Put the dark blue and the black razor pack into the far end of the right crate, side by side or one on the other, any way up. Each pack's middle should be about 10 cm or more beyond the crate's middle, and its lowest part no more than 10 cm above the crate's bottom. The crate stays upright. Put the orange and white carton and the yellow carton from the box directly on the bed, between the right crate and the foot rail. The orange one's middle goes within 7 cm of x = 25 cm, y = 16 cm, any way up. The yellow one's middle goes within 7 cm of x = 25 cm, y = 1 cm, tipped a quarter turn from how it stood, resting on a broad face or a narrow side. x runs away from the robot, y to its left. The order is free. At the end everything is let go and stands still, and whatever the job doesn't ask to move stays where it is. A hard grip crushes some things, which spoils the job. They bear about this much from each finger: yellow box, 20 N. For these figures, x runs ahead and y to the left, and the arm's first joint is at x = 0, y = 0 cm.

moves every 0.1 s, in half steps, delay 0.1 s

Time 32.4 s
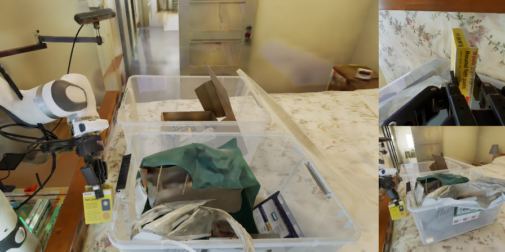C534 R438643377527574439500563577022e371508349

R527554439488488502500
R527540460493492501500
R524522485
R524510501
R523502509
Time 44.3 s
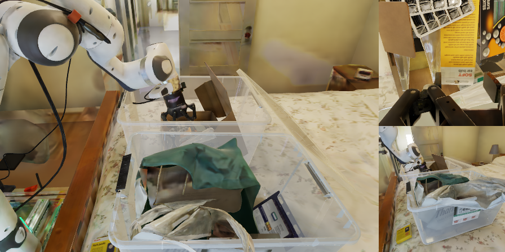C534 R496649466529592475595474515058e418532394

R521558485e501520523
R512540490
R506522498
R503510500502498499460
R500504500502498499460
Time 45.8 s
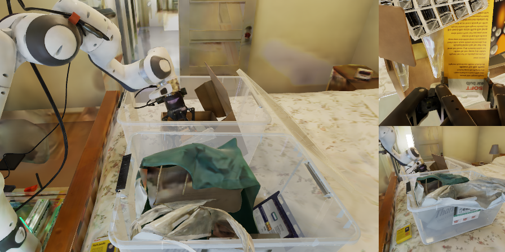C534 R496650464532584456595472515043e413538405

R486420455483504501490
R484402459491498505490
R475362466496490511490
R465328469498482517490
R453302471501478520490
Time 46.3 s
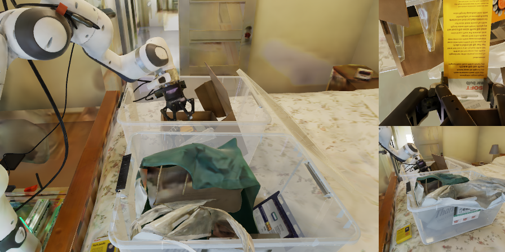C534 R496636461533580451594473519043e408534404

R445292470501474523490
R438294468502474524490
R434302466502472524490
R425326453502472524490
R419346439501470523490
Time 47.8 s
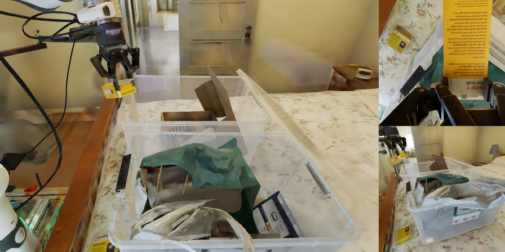C534 R453578419520594474574503567043e376509336

R426624397501488502490
R452656423500490497490
R476680439499494493490
R494690445498498488490
R505688449496502485490
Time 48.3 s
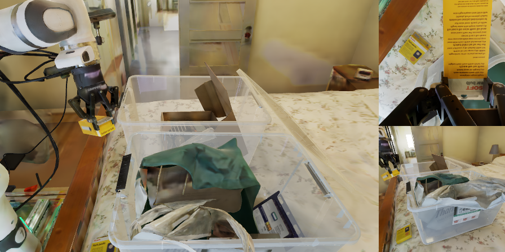C534 R440603405518595477568505573043e369514319

R512684451496504483490
R522674451495506481490
R529666453494506479490
R531642456492506481490
R532624461492506484490
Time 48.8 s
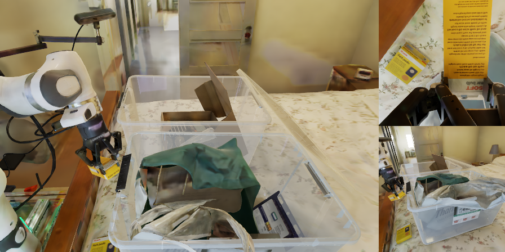C534 R441637398527594477568499573043e372511326

R530592470491506486490
R528568477493506488490
R523540487495504491490
R519520492494502492490
R519506498496502493490
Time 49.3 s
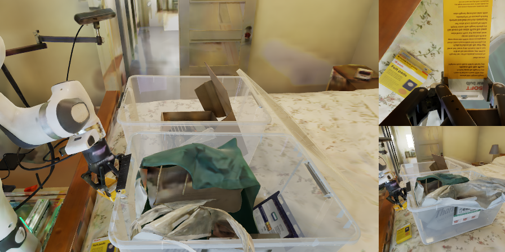C534 R443653393530592474570497571043e379508341

R520496499496500493490
R523494499496500493490
R522492498496500493490
R519494498498502494490
R513496497
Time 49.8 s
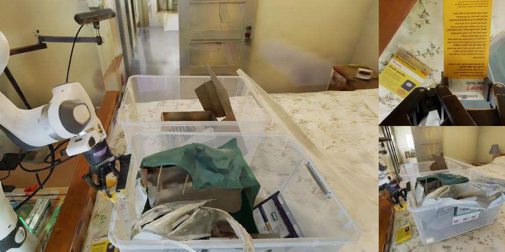C534 R444653393532591473570497571043e380507344

R507498496
hold
hold
hold
hold
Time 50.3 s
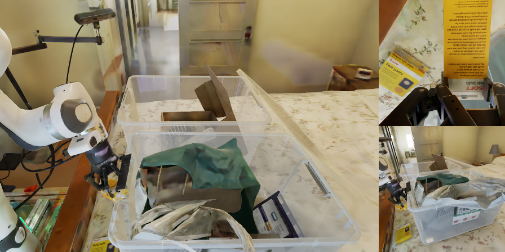C534 R445653393533591473570496571043e380507345

hold
R499514496
R499530493
R499554493
R496576495
R496580501
R495578504
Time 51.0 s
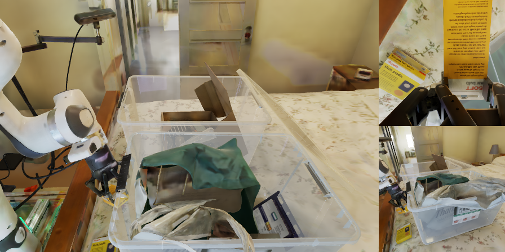C534 R446658391535589471570496571043e384507350

R496568508
R495560512504500505490
R495544512504500505490
R492530512504500505490
R492520512504500505514
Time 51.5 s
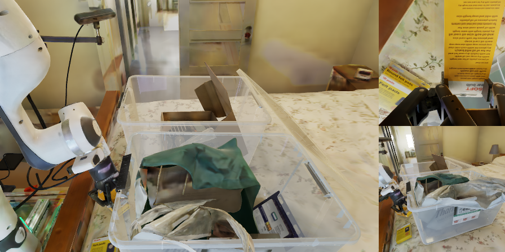C534 R446668390535589470570496571043e393509362

R492512512507500505513
R492508512507500505513
R490508510507500505507
R492506506
R494504502
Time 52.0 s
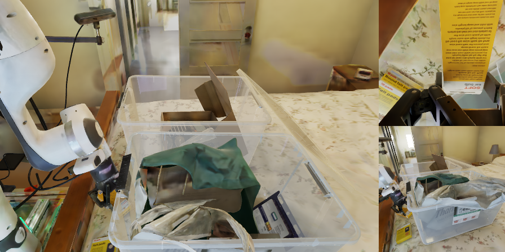C534 R446669391534590471570496571056e395510364

hold
hold
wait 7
R497482503
R497464505
R490422513
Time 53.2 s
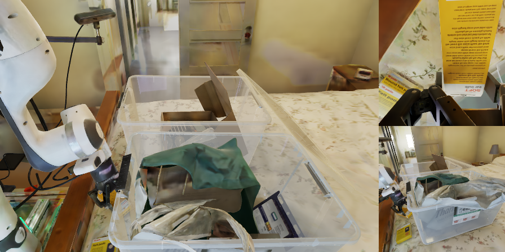C534 R445669392532590472571496571056e394510362

R484380521500498503500
R471340524501496507500
R456316526503494513500
R444306523505492519500
R438306522506492523500
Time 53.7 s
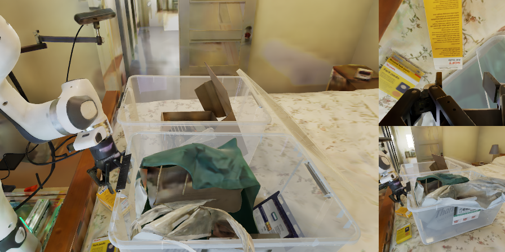C534 R445650398528592473571499570056e381508345

R448304527506492523500
R458302534504494520500
R473302543503496516500
R481304549500496513500
R498328561499498508493e502492519
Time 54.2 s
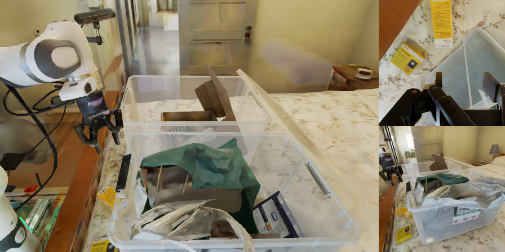C534 R441615404522595478570501572056e369513321

R511352571498500507493e513478554
R537396589499504506495
R562432604499506506500
R590474623501510504500
R611504639504512502500
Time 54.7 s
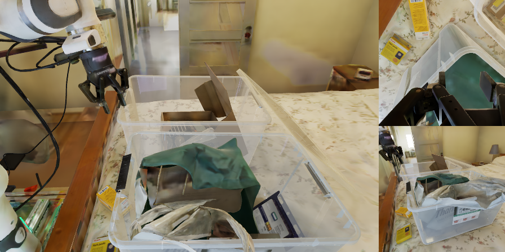C534 R449590417524596483571494570049e372512326

R627524655508514501500
R633534660510516500500
R634534664512518498500
R634532667512518498500
R631540666513518497500
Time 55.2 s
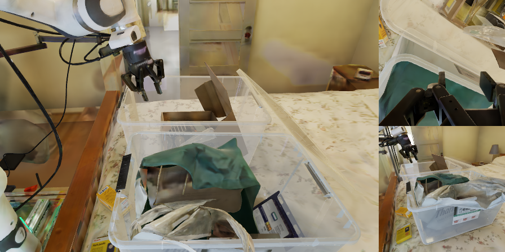C534 R474593440528595488576486564049e385508352

R630550665515518496500
R616580651513516497500
R602604637513514497500
R577636610510512500500
R558656590510510500500
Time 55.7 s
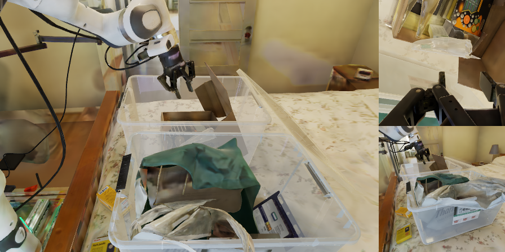C534 R498605462533594494580476555049e399515377

R535666567508510501500
R519670552507508502500
R507650541507506502500
R501632536507506502500
R497598531505506503500
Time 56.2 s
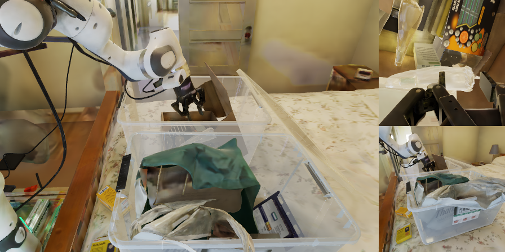C534 R507635469535594496581472551049e409525392

R492572528505504503500
R487540526504504505500
R486518524
R485506525
R485502525
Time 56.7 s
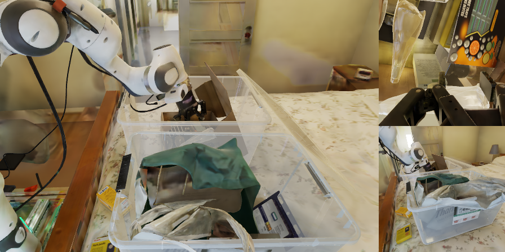C534 R508646470535594496582471550049e412530397

R483504524
R482506522
R481508521
R483508517
R489506509
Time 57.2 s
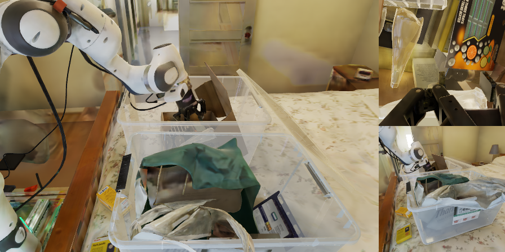C534 R507646472534594498583471548049e412531397

R494502502
R499500496
R501498494
R501496494
R499498496
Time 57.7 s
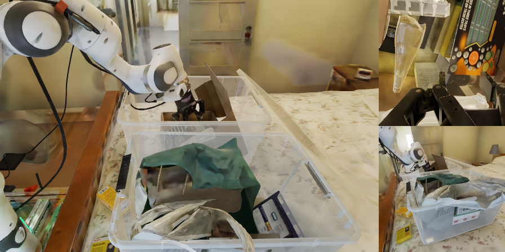C534 R506646473533594497583472548049e412531398

R500498497
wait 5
R507514496499500498500
R512530495
R517548496
R524562498499498496500
R528562503
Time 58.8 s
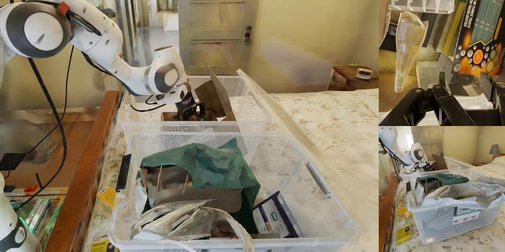C534 R507649472532594496584474548049e413532399

R530556509503496495500
R526538513503496495500
R521520513503498495500
R515508516503496495494
R513502515503496495494
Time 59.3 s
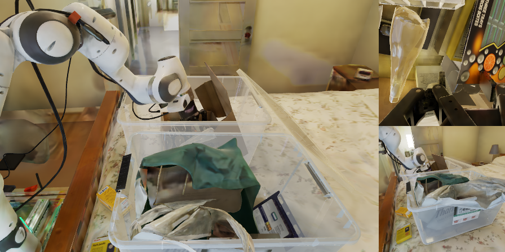C534 R509657471532594494584474548048e416537402

R510502512503496495500
R509504511503496495500
R508506509
R507506505
R506504501
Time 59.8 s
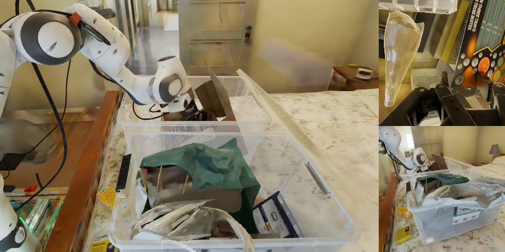C534 R510657472534594496583472548043e416537402

hold
hold
hold
R499498498500502500460
R497498500500502500460
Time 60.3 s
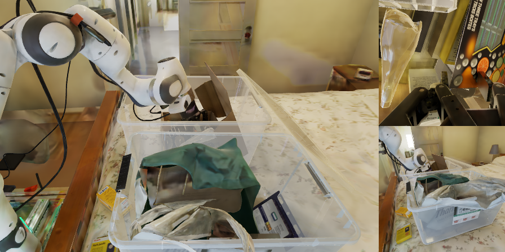C534 R511658472535594497582471549042e416538402

R497496500500502503460
R495504497500500503463
R493502495498500504466
R493498495498500504466
R495490497498500504467
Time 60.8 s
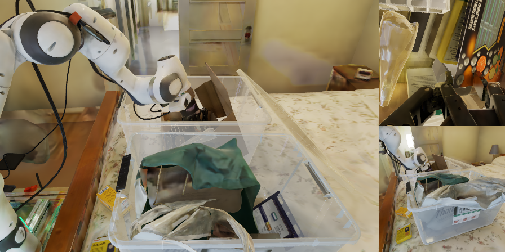C534 R511656473536593498582470549033e416537402

R496480498
R497470500
R497462503
R498454504
R498446507498500504471
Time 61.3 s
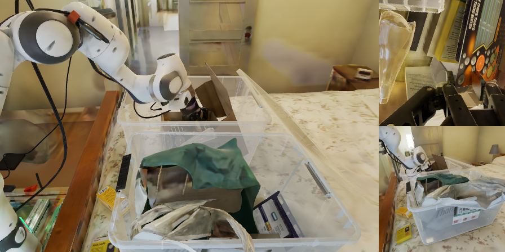C534 R512654473536593498582469548029e416536401

R496442508498500504472
R498438510498498504474
R495436509498498504476
R493434511498498504479
R489434509497496505481
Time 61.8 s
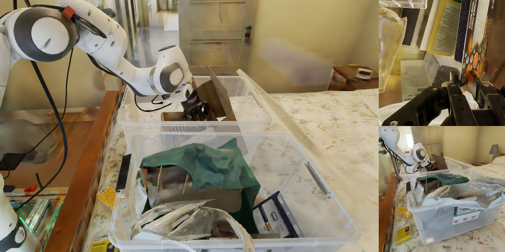C534 R514646474537593497583469547018e415535400

R485434507498496507484
R478438502496496508486
R472444500496496508489
R467448494495496509493
R463450489493496511495
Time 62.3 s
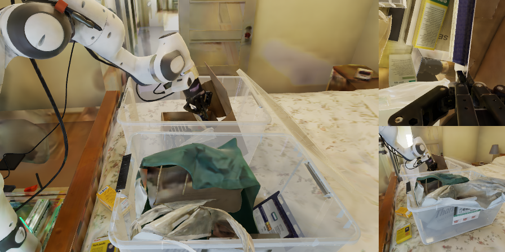C534 R516635477539592499582466546004e414532398

R459432485493496511500
R459408485496496511500
R455376477503500510500
R449354469509502511497
R438330455516506513497
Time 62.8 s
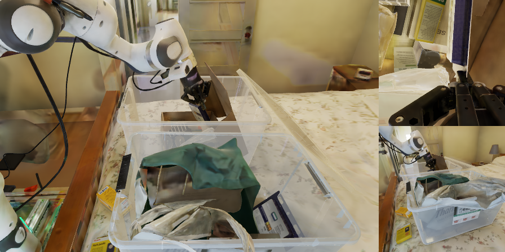C534 R514623476538592498582467547003e410527393

R425316443523508515497
R415310430525508515497
R411310420528508516497
R416324401528508516497
R423342384528510516497
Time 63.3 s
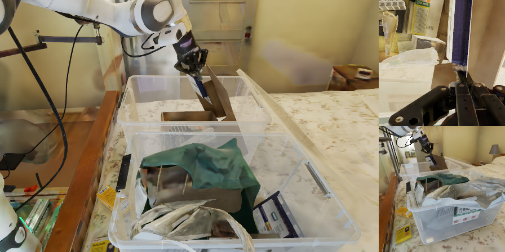C534 R508588469537592509586462535003e401515377

R441378352526510513497
R454408331523512512497
R469448308519510510497
R477474299518510509497
R483494297516510507497
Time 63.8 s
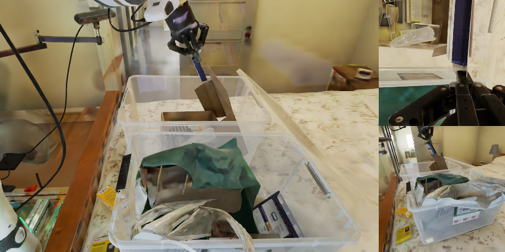C534 R507566446538591517589459521003e390508357

R487500301515510506497
R502506313517508504497
R515508320517506502497
R543518335515504503497
R568526349515502506497
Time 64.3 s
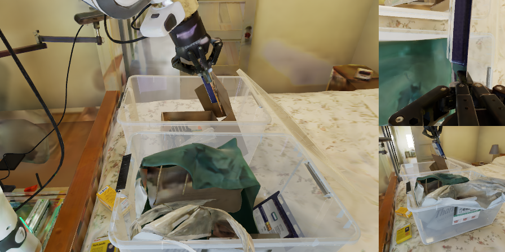C534 R513565403538591518592461507003e382508339

R598540376513500510497
R624548396510498512497
R647550421505496512497
R661550438502496512497
R649544458497494513497
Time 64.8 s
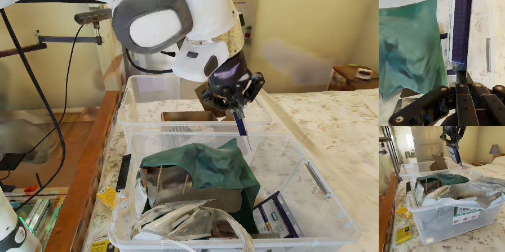C534 R531573375533591524594465501003e390509342

R634538471495492512497
R604528482496492511497
R578518488498492510497
R547506498501492507497
R522494505504492505497
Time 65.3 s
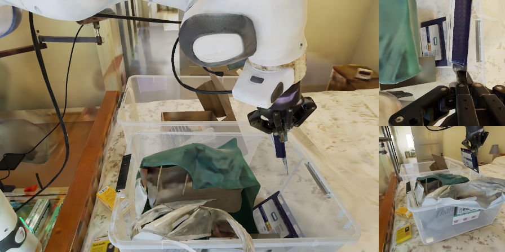C534 R552582367529593521595470502003e412515361

R507486512507492505497
R497484515508492504497
R493484514510494502497e502500490
R493488514510494502497
R492492512508494504497
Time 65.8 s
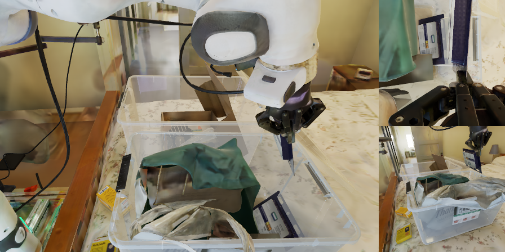C534 R554581367528594521596471503003e416517364

R493494511505496503497
R495496507
R498498504
hold
hold
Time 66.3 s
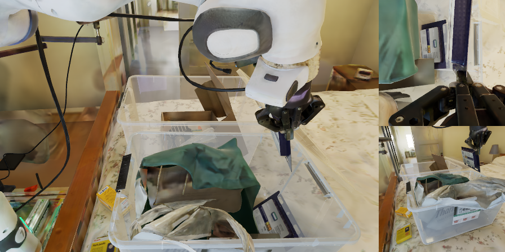C534 R554580368526594524596472504003e416517363

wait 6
R503518500500500503497
R506536498499500506497
R517578496497500515497
R528614493495500522497
R542650489492498528497
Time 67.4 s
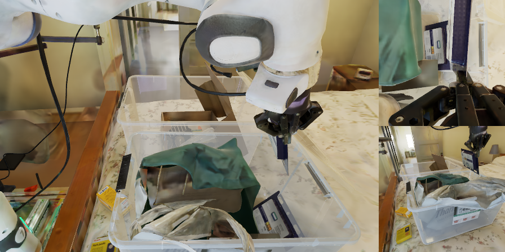C534 R553585368522594525597477504003e419519364

R554672487488498530497
R555678486487496531497
R552676488486496530497
R543664493487496526497
R535654495489496524497
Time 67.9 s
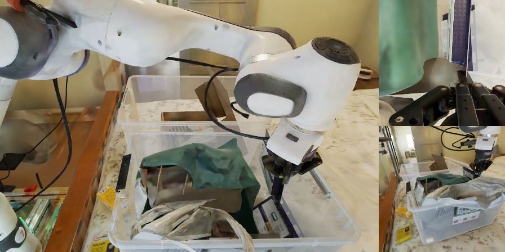C534 R557615366503598521600496505003e437534368

R526640497489498522497
R520632499490498519497
R517612499491500515497
R516594500492502512497
R516578500495502509497
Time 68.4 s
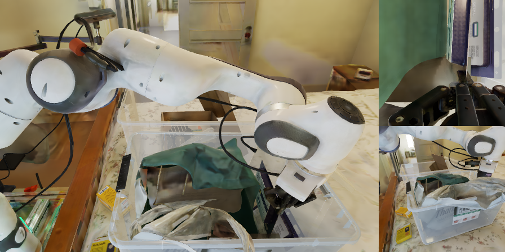C534 R559641366489598516599510507003e449550369

R514566501495502507497
R514556501
R513550500
R511534501
R513520500
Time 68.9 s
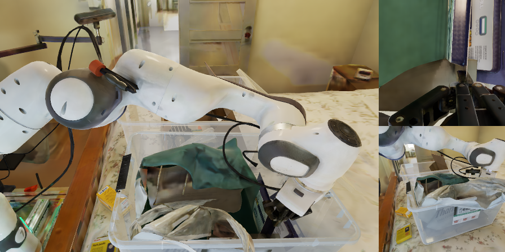C534 R559653366485598514599514507003e453558369

R514510501499502498540e508514491
R516506500499502498540
R514506499497502500540
R511506494494502499535
R506508495494502499525
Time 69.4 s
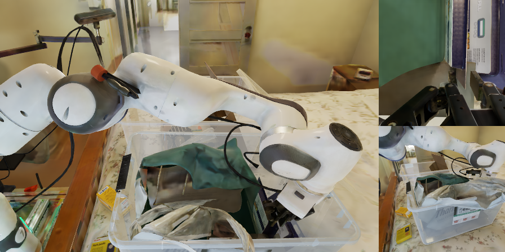C534 R560654367485598516599514507029e454560368

R502510496496500501516
R500508497496500501507
R502504496
hold
hold
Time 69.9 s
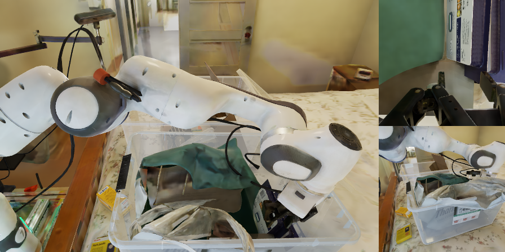C534 R561655366485598513599515506050e454561368

hold
hold
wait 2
R505504503502500493500
R513508503503500487500
R525514503502500477500
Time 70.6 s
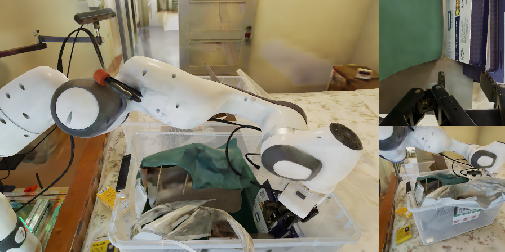C534 R561655366486598513599514506050e454561368

R529520504503500469500
R524518507504498471500
R512512511505498475500
R498502510507498484500
R491494508507498489500
